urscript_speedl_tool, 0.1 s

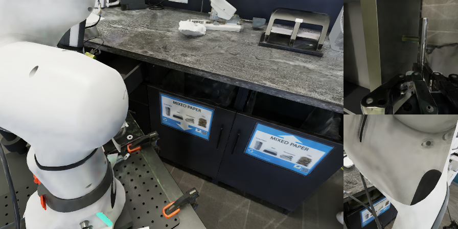R -360 536 712, 20 89 42, -39 46 -80, 13. Camera 436, 0 70 71, 100 0 0

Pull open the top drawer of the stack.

speedl(in_tool([0.006, 0.007, -0.080, 0.00, 0.00, 0.00]), a=5)
rq_move(162)
